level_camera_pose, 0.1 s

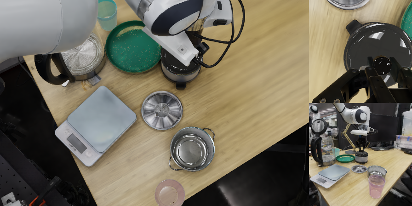R 78 757 417, -3 100 0, -73 -2 68, 30. Camera 861, 0 94 33, 100 0 0
R520689354497600500427498568030

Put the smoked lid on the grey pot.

R520690355499600500426500567000
